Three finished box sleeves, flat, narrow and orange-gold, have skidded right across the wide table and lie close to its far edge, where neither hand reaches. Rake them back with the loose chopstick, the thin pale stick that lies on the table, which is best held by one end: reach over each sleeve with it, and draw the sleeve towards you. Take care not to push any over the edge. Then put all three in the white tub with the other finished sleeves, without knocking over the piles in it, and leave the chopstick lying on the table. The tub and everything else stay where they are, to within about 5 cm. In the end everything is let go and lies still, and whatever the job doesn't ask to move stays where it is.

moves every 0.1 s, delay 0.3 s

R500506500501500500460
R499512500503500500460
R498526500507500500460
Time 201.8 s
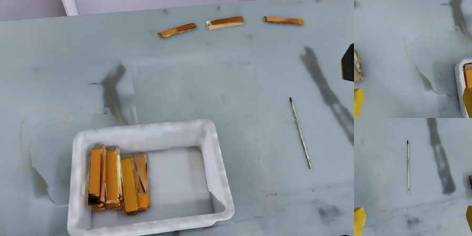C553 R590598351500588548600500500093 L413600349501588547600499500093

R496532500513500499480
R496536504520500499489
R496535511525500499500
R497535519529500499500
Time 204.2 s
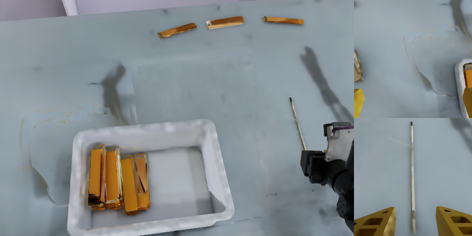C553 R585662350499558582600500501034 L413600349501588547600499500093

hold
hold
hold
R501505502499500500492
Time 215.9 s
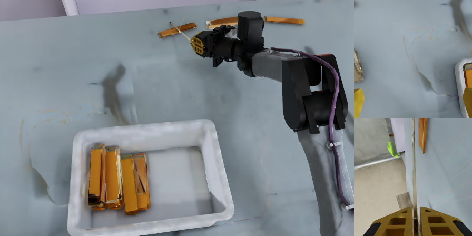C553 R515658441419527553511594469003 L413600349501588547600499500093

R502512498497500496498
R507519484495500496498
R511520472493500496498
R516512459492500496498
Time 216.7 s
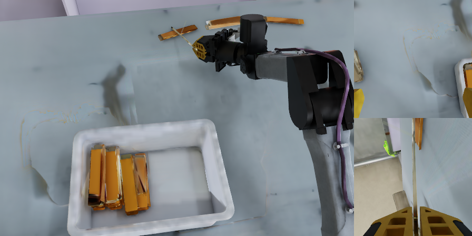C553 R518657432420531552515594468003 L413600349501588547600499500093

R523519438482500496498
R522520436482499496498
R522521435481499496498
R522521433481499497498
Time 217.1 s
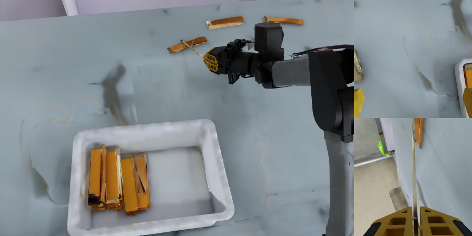C553 R525654416421536551518591463003 L413600349501588547600499500093

R522521431480499497498
R522521430480499497498
R521520429480499497498
R521521427481499498498
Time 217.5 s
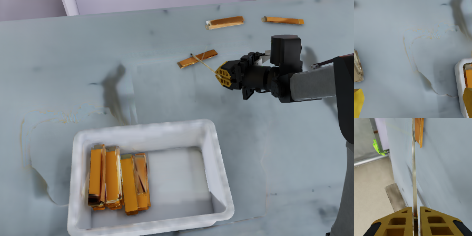C553 R532653400422539549521590461003 L413600349501588547600499500093

R521522424482498499498
R521525422482498500498
R520526420482498500498
R517517427485498502498
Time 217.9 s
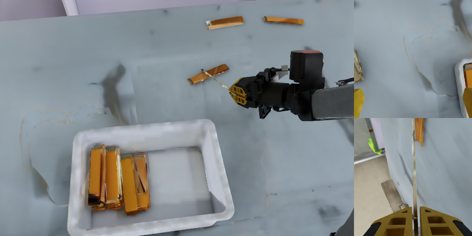C553 R539651386423542548522588459003 L413600349501588547600499500093

R514509434489499505498
R510492450497499507498
R506476464507499509498
R504468485512499508498
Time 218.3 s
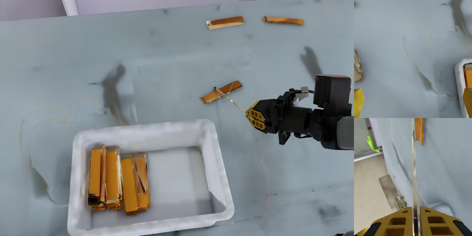C553 R547651366423542548522588459003 L413600349501588547600499500093

R503463503517500507498
R503473527514500506498
R504484542510500505498
R505494559506501504498
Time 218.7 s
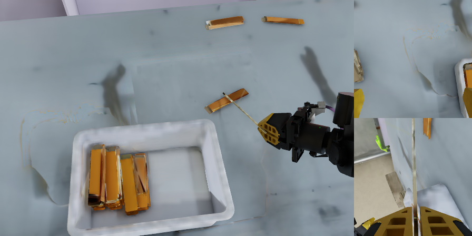C553 R551645359422533553515593466003 L413600349501588547600499500093

R505493570507501503498
R505491577508502502498
R505493579507502502498
R504496579506502502498
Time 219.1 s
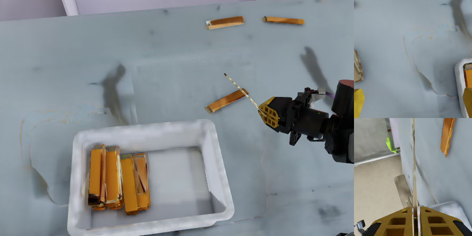C553 R552645375422527556510595469003 L413600349501588547600499500093

R504499579505503501498
R504502579504503501498
R503504579503503501498
R503506578502504501498
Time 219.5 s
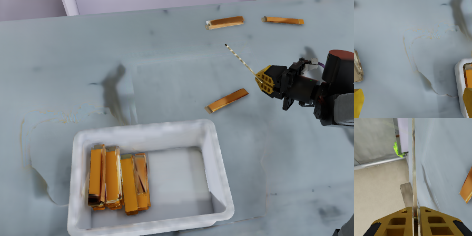C553 R554644400422522559508597475003 L413600349501588547600499500093

R503510577501504501498
R502514571498503501498
R502519567496503501498
R501526555492503500498
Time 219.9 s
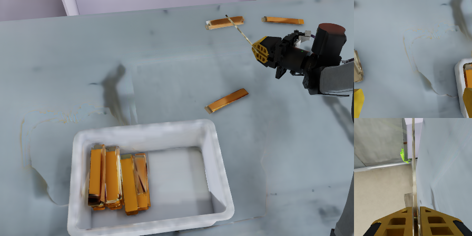C553 R555643427424515563507599485003 L413600349501588547600499500093

R500532545488502499498
R497539529483502498498
R496542517481501497498
R495540508482501497498
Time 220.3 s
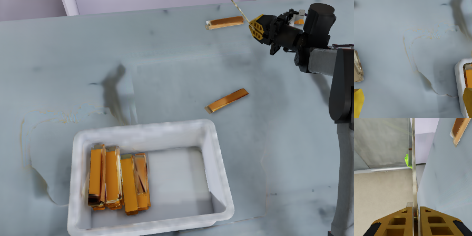C553 R556644447425513565506599488003 L413600349501588547600499500093

R495536506485500497498
R495529505489500497498
R495524504492500497498
R495521502494500497498
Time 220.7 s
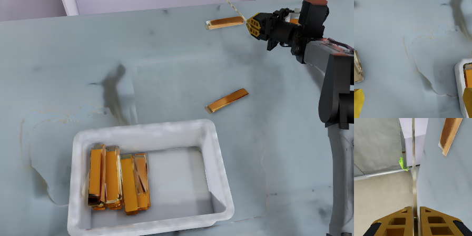C553 R556649452426521564507597476003 L413600349501588547600499500093

R495519500495500498498
R495518500496500498498
R496518500496499498498
R496518500496499498498
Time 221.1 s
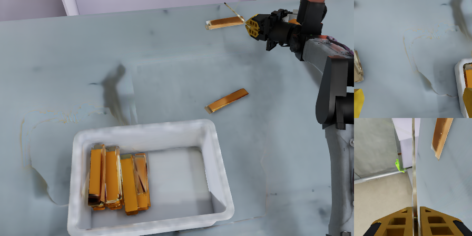C553 R556650453427524563508596473003 L413600349501588547600499500093

R496516500496499499498
R497512499497500499498
R499504500
R500498501
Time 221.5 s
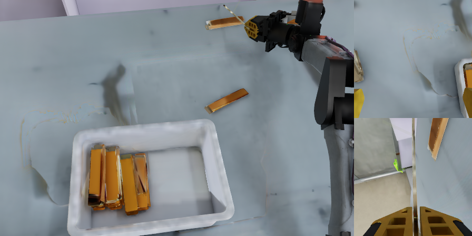C553 R555654453426526562510595471003 L413600349501588547600499500093

R501497501
R501496501
R501497500
R501497501
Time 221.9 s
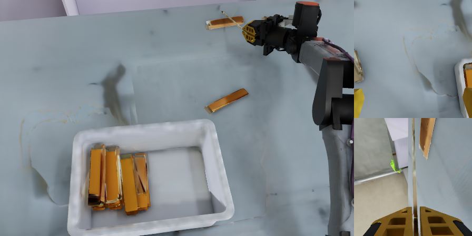C553 R554656453427528562510595469003 L413600349501588547600499500093

R501497500
R501497500
R501497500
R501497500
R501497500
R501497500
R501497500
R501497500
R501498500
R500497500
R500497500
R500498500
R500505498496500499498
R500514496492500498498
R499516499492499497498
R499514502492499496498
R500513500495499496498
R501520494495499496498
R505529477489499497498
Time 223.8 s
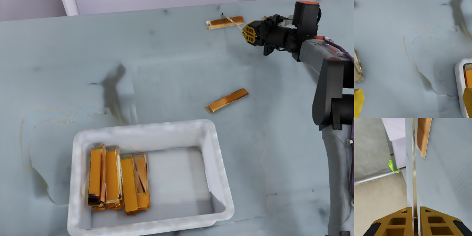C553 R554654454427530561512594469003 L413600349501588547600499500093

R509528464486500497498
R514511452486500497498
R518505442481502499498
R523509438480502499498
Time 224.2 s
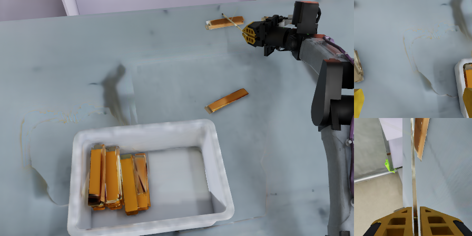C553 R555658451427533560518594470003 L413600349501588547600499500093

R524512436480502499498
R523514435479502499498
R521515432479502500498
R519517429478501500498
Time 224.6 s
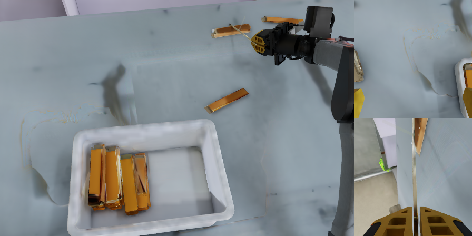C553 R561654436429539559520591463003 L413600349501588547600499500093

R519518426478501501498
R518519424477501502498
R518519422477501502498
R516519421478501503498
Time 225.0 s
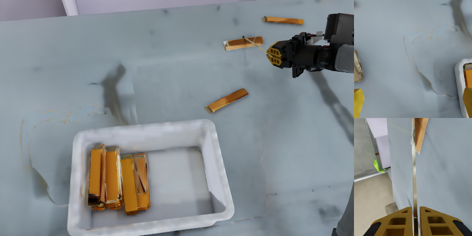C553 R569652420432545558523588459003 L413600349501588547600499500093

R515519420479501503498
R514521416480501504498
R513522414480501505498
R511522412480500506498
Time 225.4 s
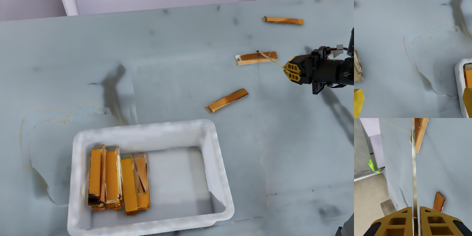C553 R577651403433548557526586457003 L413600349501588547600499500093

R509522410480500506498
R507522409480499506498
R505521407480499507498
R503518409480499508498
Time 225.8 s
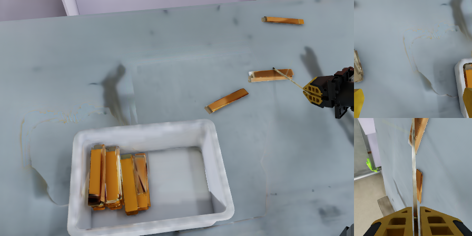C553 R586651384434549557527586457003 L413600349501588547600499500093

R500515410481499509498
R495502420487500512498
R490489430492500514498
R488476449500501515498
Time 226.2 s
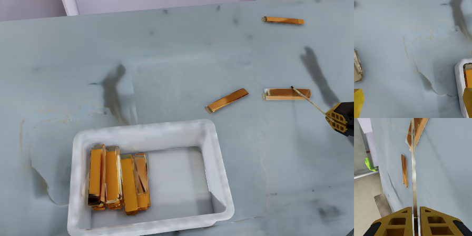C553 R595651365436549559527586458003 L413600349501588547600499500093

R489465467507502514498
R493464494510504512498
R498465515511506511498
R497472530509506510498
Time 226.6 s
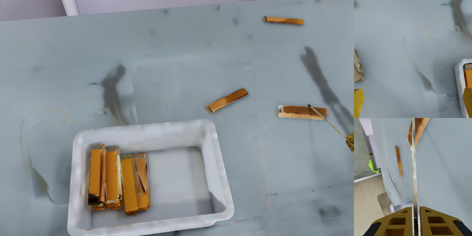C553 R599650351437547562523587457003 L413600349501588547600499500093

R495477539507505509498
R493481541507504509498
R494483540506505509498
R496484540505505509498
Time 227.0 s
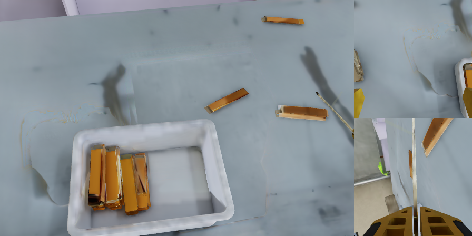C553 R600644357439539569520592465003 L413600349501588547600499500093

R496483541506505508498
R497484545506505507498
R498488547506506507498
R499495554504507508498
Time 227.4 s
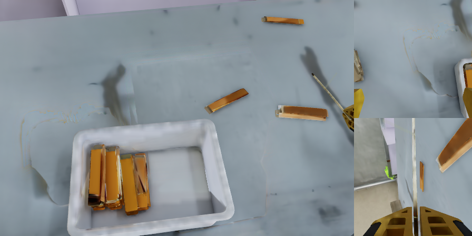C553 R599643367440534572515594469003 L413600349501588547600499500093

R500501560503508508498
R499505568502509508498
R501501577504509507498
R503496584506510505498
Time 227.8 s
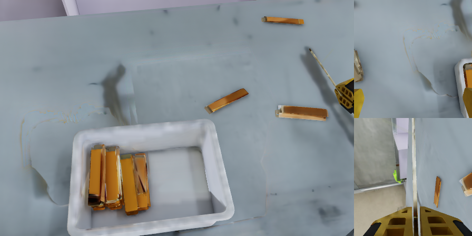C553 R596641384442526577509596474003 L413600349501588547600499500093

R503497585506510504498
R503500585505510504498
R502504584503510504498
R502508583502510504498
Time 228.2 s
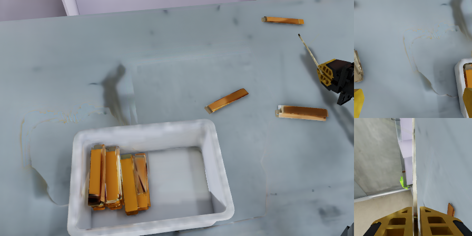C553 R594644405445522580504597476003 L413600349501588547600499500093

R500511582501510504498
R499517573498508504498
R497525563494506504498
R498534542487504505498
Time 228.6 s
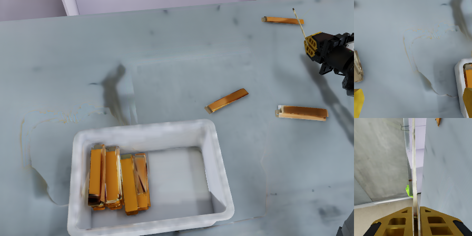C553 R592644435450514585501599484003 L413600349501588547600499500093

R499541526482503505498
R500541513481502505498
R500536509483502504498
R499530506486501503498
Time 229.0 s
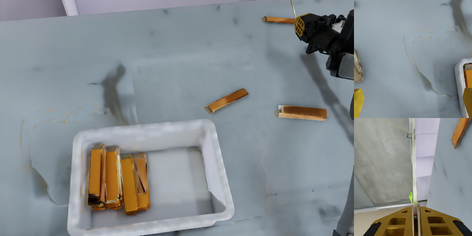C553 R590645451452513587500599485003 L413600349501588547600499500093

R498526505489501503498
R497523503492501502498
R497521502493501502498
R497520502494500502498
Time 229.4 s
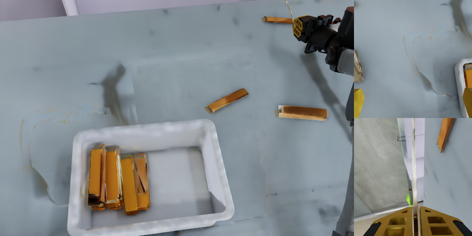C553 R591650454453520586498597476003 L413600349501588547600499500093

R496520502494500502498
R496519502494500502498
R496517501495500501498
R497511500496500501498
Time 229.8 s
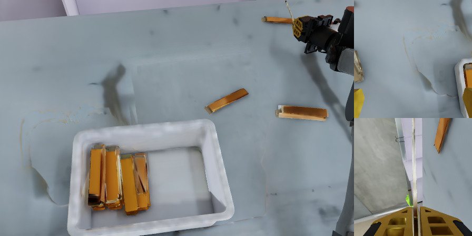C553 R591651455453522586497596474003 L413600349501588547600499500093

R499503500
R501497501
R502496501
R501497501
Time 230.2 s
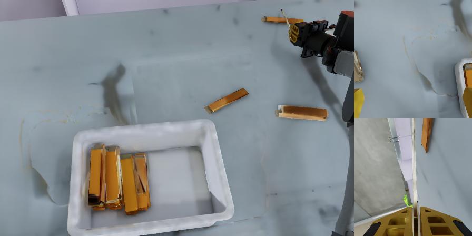C553 R590656454453526584496595468003 L413600349501588547600499500093

hold
hold
hold
R500506498497499501498
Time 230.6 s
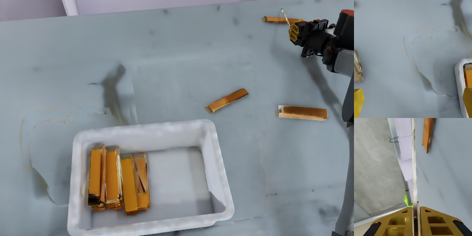C553 R590655455453526584496595469003 L413600349501588547600499500093

R499513496493498503498
R500515498492497503498
R503517500492496502498
R503513498495496501498
R501509493497496501498
R499511479496496501498
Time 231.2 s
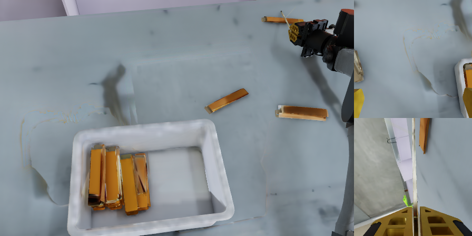C553 R590657456453528583496594466003 L413600349501588547600499500093

R497512467494496501498
R495511451491497502498
R493506441487498504498
R492507436485498505498
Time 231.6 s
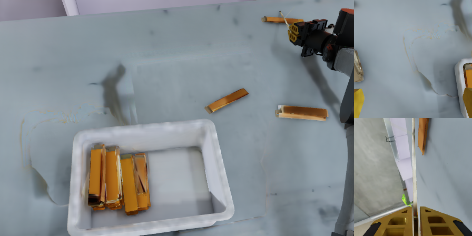C553 R590658454451528583499595467003 L413600349501588547600499500093

R492510435484498505498
R491512434484499505498
R491515432483499505498
R490516431483499506498
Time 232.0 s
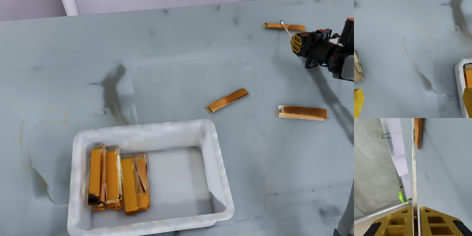C553 R589656441451532581499593463003 L413600349501588547600499500093

R490518430482499506498
R489519428482499507498
R488519427481499507498
R487519425482499507498
